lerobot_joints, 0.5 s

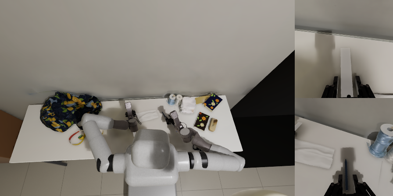R joints -8 66 -37 -130 53 17 -27, 377 -153 81, 75 37 -55, 45 -89 0, 21. L joints -80 31 127 -107 -116 -30 69, 465 167 14, 73 14 -67, 19 -98 0, 37. Camera -98 1 1309, 47 1 -88, -3 -100 -2
{"right_j1.pos": -7.7, "right_j2.pos": 66.3, "right_j3.pos": -36.6, "right_j4.pos": -130.2, "right_j5.pos": 53.1, "right_j6.pos": 17.1, "right_j7.pos": -27.3, "right_grip.pos": 30, "left_j1.pos": -80.2, "left_j2.pos": 30.9, "left_j3.pos": 127.3, "left_j4.pos": -106.5, "left_j5.pos": -116.2, "left_j6.pos": -30.1, "left_j7.pos": 68.7, "left_grip.pos": 52}

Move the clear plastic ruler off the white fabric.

{"right_j1.pos": -7.7, "right_j2.pos": 66.3, "right_j3.pos": -36.5, "right_j4.pos": -130.2, "right_j5.pos": 53.1, "right_j6.pos": 17.0, "right_j7.pos": -27.3, "right_grip.pos": 30, "left_j1.pos": -83.4, "left_j2.pos": 32.1, "left_j3.pos": 127.6, "left_j4.pos": -114.9, "left_j5.pos": -114.7, "left_j6.pos": -31.9, "left_j7.pos": 75.2, "left_grip.pos": 58}
